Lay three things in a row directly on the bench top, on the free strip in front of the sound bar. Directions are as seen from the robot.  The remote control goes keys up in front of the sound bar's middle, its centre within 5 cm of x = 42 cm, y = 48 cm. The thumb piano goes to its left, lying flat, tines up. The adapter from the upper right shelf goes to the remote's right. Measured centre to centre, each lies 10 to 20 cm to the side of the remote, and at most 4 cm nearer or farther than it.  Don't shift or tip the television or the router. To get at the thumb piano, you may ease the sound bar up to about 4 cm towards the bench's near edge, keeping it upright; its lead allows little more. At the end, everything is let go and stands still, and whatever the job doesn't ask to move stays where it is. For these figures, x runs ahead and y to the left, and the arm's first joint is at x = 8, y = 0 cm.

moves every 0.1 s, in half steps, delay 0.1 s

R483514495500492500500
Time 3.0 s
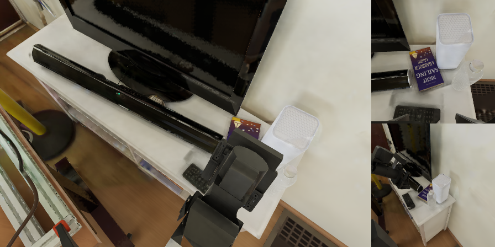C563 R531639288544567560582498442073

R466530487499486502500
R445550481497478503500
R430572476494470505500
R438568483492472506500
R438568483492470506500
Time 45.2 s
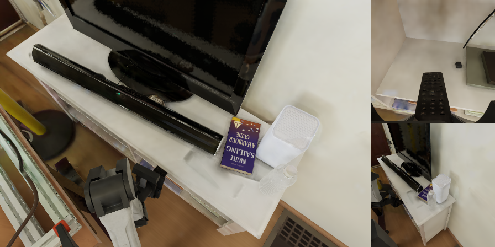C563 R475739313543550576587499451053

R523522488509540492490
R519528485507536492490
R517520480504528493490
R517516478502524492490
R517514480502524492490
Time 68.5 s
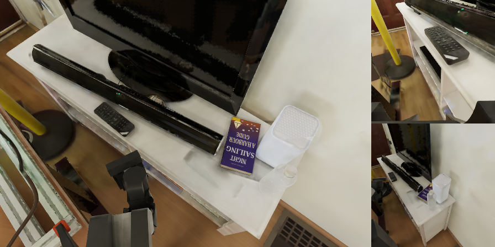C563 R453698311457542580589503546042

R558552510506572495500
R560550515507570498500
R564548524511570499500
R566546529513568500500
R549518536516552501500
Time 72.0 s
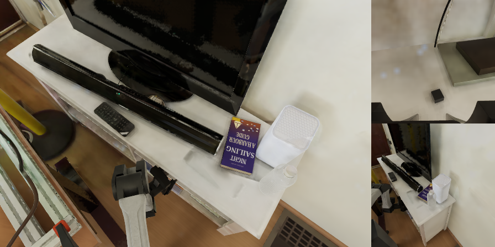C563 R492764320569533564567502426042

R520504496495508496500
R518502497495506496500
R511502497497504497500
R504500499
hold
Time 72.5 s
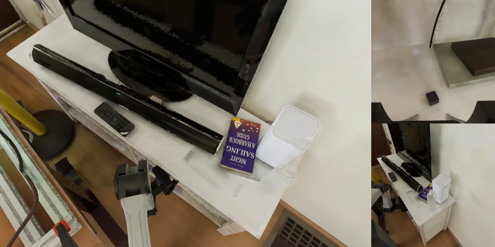C563 R495764320572533561564499424042

hold
hold
R512508510497494501500
R526516519497488501500
R522516517497488503500
R518516522499488504500
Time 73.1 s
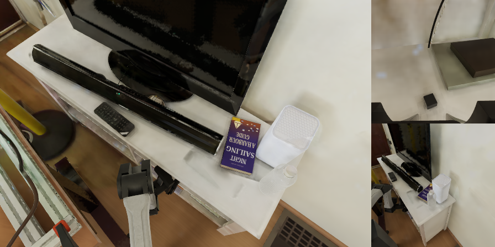C563 R498766320573534559564498423042

R507510530503488503500
R503508539507488504500
R504506533505490504500
R507502525505490504500
R503502524505490504500
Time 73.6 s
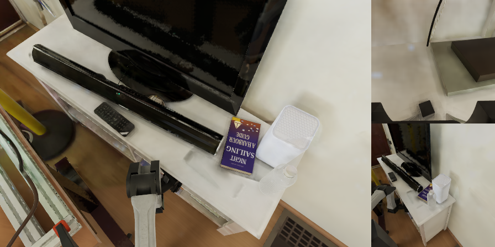C563 R502769323572536560565497424042

R503502524505490504500
R502502526506492502500
R502502526506492502500
R498500520506492502500
R495500515503492503500
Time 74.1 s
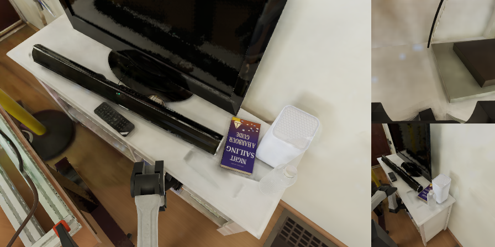C563 R505770326571535561565497424042

R493500510503492503500
R493500508503492503500
R493500508503492503500
R493500508504492501500
R493500508504494501500
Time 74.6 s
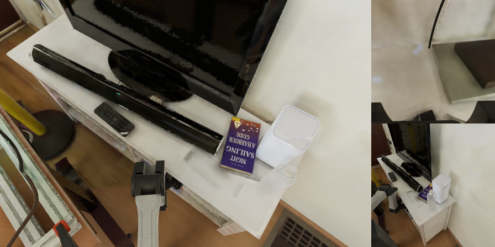C563 R505770327571535561566498425042

R494498506
R494498506
R494498505
R497498503
hold
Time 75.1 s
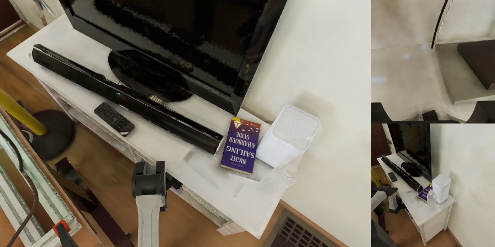C563 R504770327569535563568499427042

hold
hold
R500498500500500500493
R500498500500500500493
R500498500500500500487
R500498500500500500487
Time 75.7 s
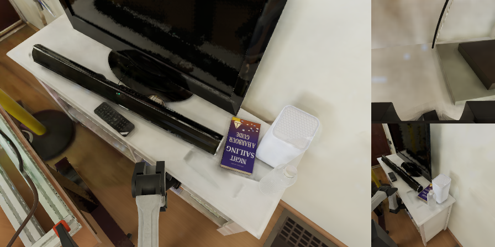C563 R504770327569535564568499427031

R500498500500500500487
R500500500500500500487
R501500498498500499489
R500500500500500500493
R501500498500500500490
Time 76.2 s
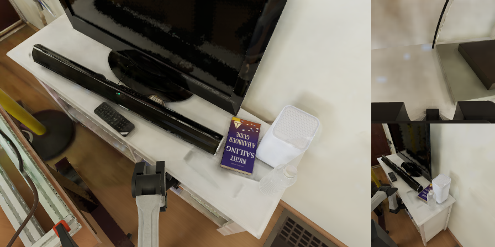C563 R504770328569535564568499427018

R501500498498500499493
R501500498498500499493
hold
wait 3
R487486489
R474470477
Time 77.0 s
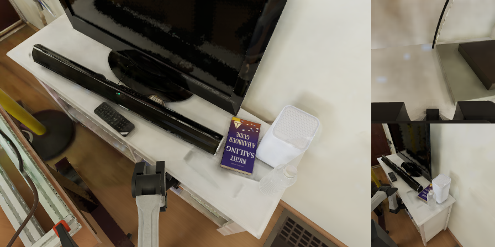C563 R504770327569535564568499427018

R463452463500498500490
R453434464504496501490
R444408466509490505490
R438384470516484509490
R433360479517478514490
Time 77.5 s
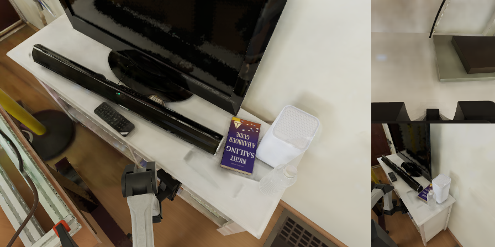C563 R497765312565542563573489433018

R430354484515476517490
R431350499510476520490
R432350510507476523490
R438358516504478522490
R444376505496480520490
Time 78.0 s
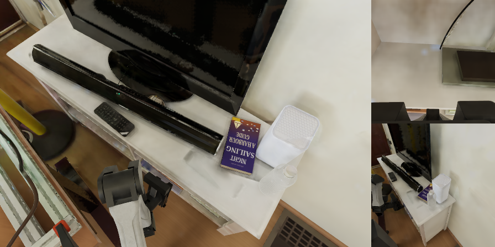C563 R487737305551546573583495444018

R449396496488480513490
R454408487480482510490
R456412486479484506490
R456410488480486504490
R452412491481486500490
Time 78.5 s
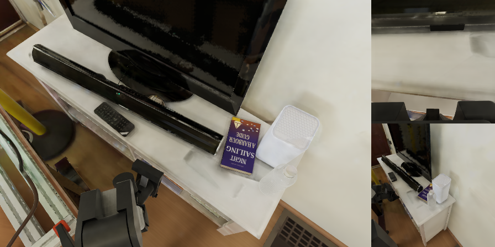C563 R478709309539548579589503454018

R449410503482488497490
R449408534491490495490
R453406556498492493490
R468418569503494490490
R478424577506494487490
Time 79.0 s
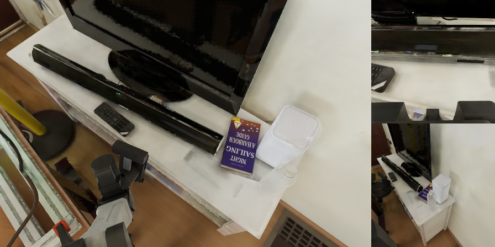C563 R467687319531547583593504463018

R489444574506494487490
R497466570504496489490
R507510552497498491490
R513536540496500492490
R512532527
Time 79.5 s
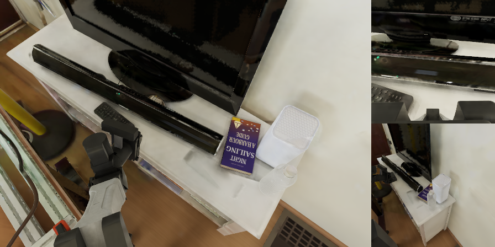C563 R464682331531542585594500466018

R507522525
R499508529508500502490
R499506529511500504490
R500508527509500505490
R500502525509500505490
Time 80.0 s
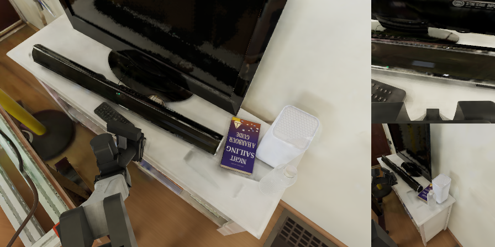C563 R466690332532545584594496466018

R502500521509500505490
R500502519508502502490
R501508517508502502490
R502510515
R502504513
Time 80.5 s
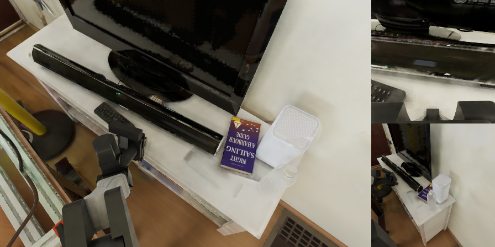C563 R466692333531544584594498466018

R502496513
R503494511
R503496509
R503496509
R504498508
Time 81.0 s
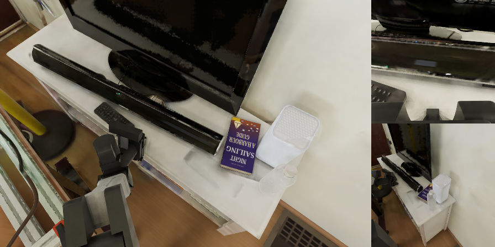C563 R465692334531543585594499466018

R503498505
R503496505
R501496504
R501496504
R499496502
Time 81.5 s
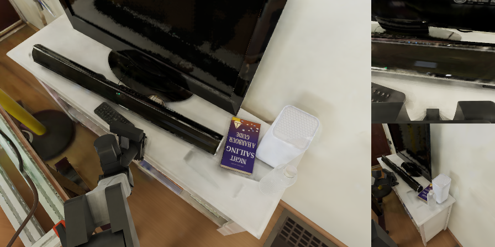C563 R466692335531542585594499466018

R499496502
R499496502
R499496502
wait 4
R500500500498500499526
R500500500498500499526
R500500500498500499522
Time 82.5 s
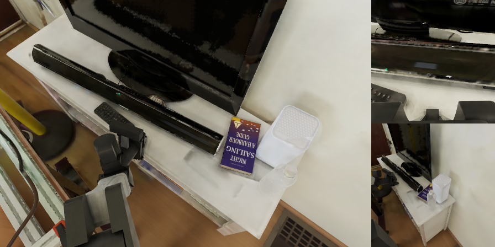C563 R466692335531541585594500466031

R501504496
R502506494
R502506494
R502506494
R498488485
R493470477
R491450470
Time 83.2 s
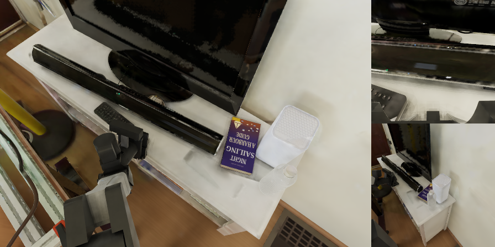C563 R466692335532542585594499466044

R489428467
R496416472501494503500
R507422471497486503500
R525436474489472503500
R536448480482460503500
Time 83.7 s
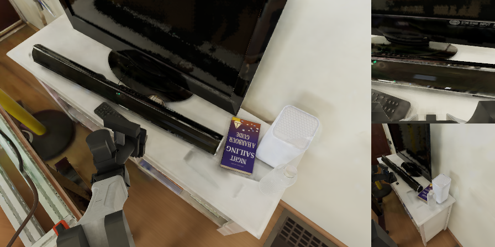C563 R467675332529541587595501468044

R543462482476450503500
R532470485474442502500
R518470489474434502500
R510464495478430504500
R510466495480428502500
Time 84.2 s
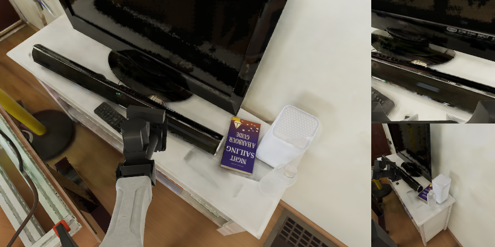C563 R481669332508553584600499491044

R511470491482428503500
R512484489483428501531
R512500489481428500531
R514518490477428499521
R515530486475428499500
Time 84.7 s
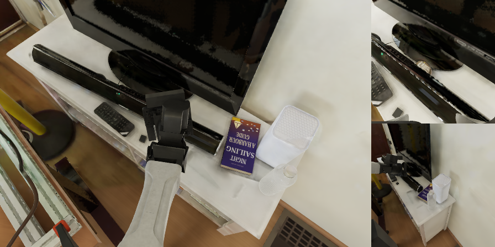C563 R491662335481559578597498525075

R516528484477430499500
R517524485481430500500
R519522487484432499500
R523524488484432499500
R521528486485434500500
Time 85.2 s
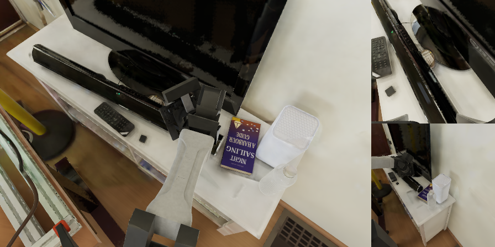C563 R501665338459568561582497558075

R516530482485440500500
R506528475487450502500
R500524475488458505500
R496520480490464505500
R498516485494470506500
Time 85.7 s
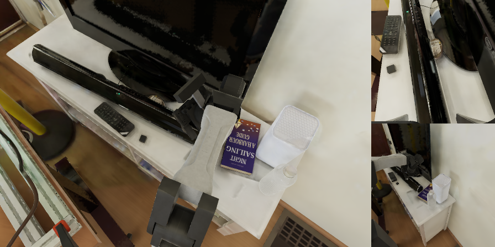C563 R507668338448573545564498577075

R498516487494476506500
R500516487494480506500
R500516492496482505500
R500516494496484505500
R497514495496486505500
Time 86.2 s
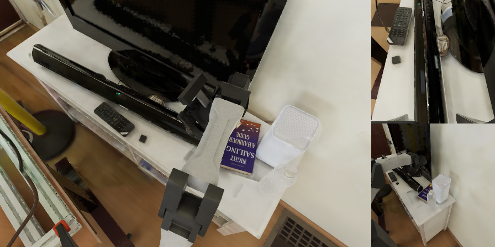C563 R509670338444574537554499584075

R497514497496488505500
R495512496498490506500
R494510494498494508500
R494510494498496508500
R494508498498498506500
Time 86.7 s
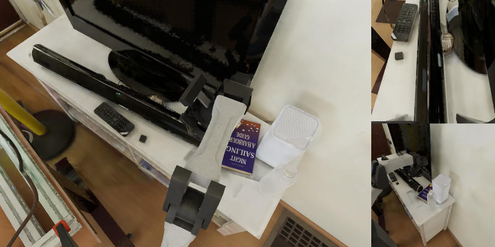C563 R510671337442575532549500587075

R494508500500498506500
R493508502500498506500
R495508503
R497506501
hold
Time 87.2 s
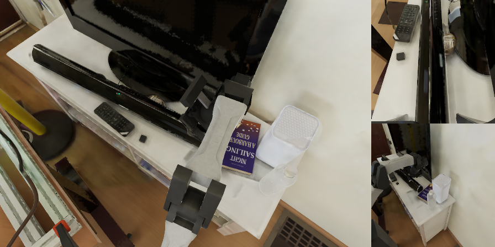C563 R509672337440574532548502587075

hold
R499494502
R499496502
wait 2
R495520503
R490544505
R490568505
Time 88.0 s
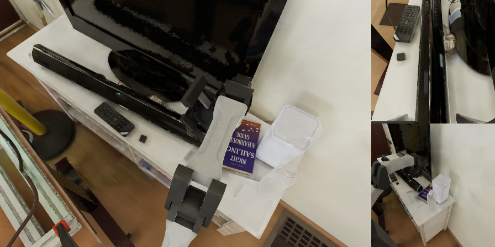C563 R509673337439573531548503587075

R491572508
R495552509510500495500
R491540495506500495500
R484516484506500495500
R479496474506502495500
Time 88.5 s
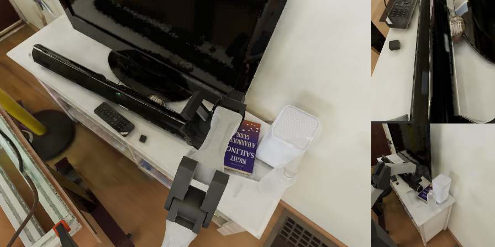C563 R508690336439573531548503588075

R472490464
R466492454
R460492441491502501500
R453494429486502504500
R447494421481502507500
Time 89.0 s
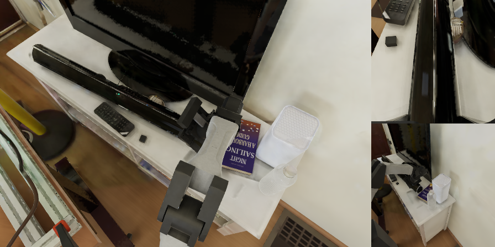C563 R508689336443572540548490587075

R445494416476502509500
R444496417474502511500
R447498422474500511500
R445500422474500511500
R444502419471500512500
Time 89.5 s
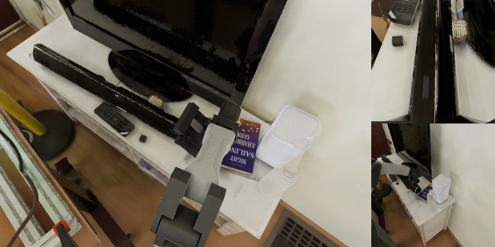C563 R507689332444572542548487587075

R442502417471500512500
R440502416471500514500
R439504414469500513500
R440504416468500515500
R443506421468500515500
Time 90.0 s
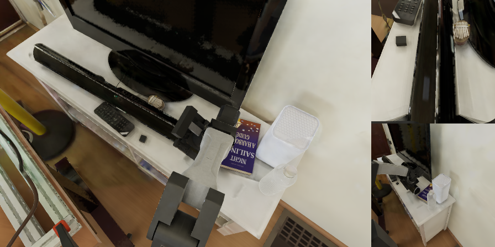C563 R506688331445571543548485587075

R444506424468500515500
R444506424468500515500
R444506424468500515500
R444506424466500514500
R444506424466500514500
R444506424466500514500
R440508418466500514500
R437508413466500514500
R436508411466500514500
R437508413465500516500
R440510418465500516500
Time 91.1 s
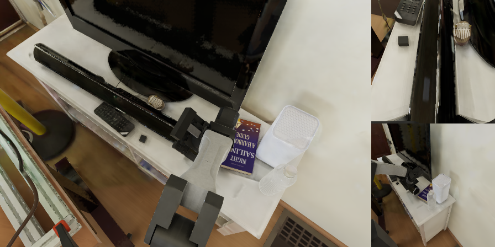C563 R506688329445571544548484586075

R439510420465500516500
R439510420465500516500
R439510420465500516500
R441510421465500516500
R439510420465500516500
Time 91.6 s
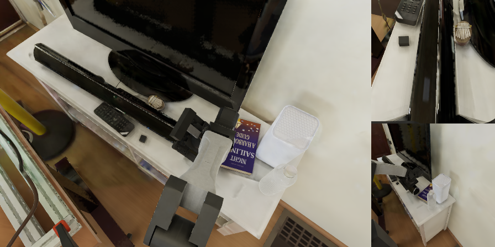C563 R506688329445571544548483586075

R441510421465500516500
R450506445465504516500
R458500468465506516500
R468478488465508516500
R479460508470510516500
R482436505477506512500
R484420499485504508500
R480422498487510507500
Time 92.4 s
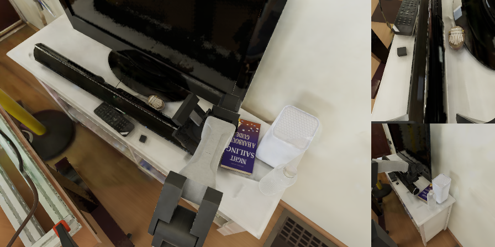C563 R505677333443573539552494585075

R476432503487516508500
R464454514487530508500
R457468529491542508500
R454480540494552506500
R458474552500558500500
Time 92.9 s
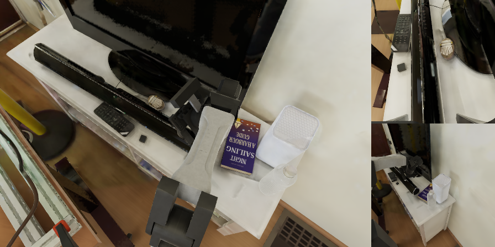C563 R501670335445572541563503578075

R468464561508562496500
R475458567513564493500
R476458568514566494500
R476462568514568494500
R474466563512568495500
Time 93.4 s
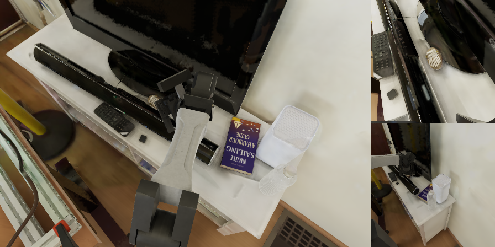C563 R493670344460574554584506554075

R474468557510568495500
R476468551506568495500
R479472546503568499500
R482474545497568501500
R486484546495568503500
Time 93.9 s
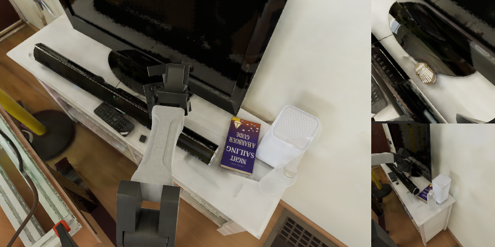C563 R486668352481575563597505523075

R483506534488566505500
R478528516479566508500
R474538511474564509500
R470538509476564509500
R467540513481562509500
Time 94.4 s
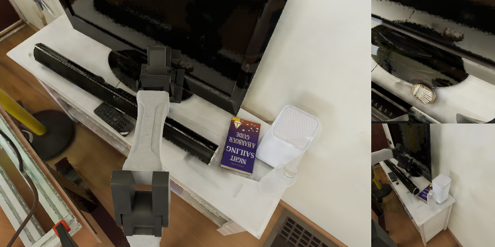C563 R482666362500577563599509489075

R467542513484558505500
R476536503487544502500
R484544497487534500500
R492544491490526499500
R494542500494520498500
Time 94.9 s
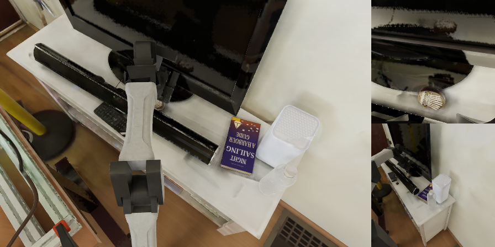C563 R477671366512581557593511464075

R491538503495516496500
R487534507497514497500
R486532506497510495500
R485528502497510497500
R486526504499508496500
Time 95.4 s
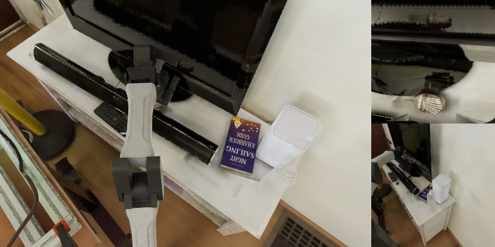C563 R477677367516583554590511458075

R487524507499508497500
R488522505499508496500
R491518503501508496500
R490514499499506497500
R490514499
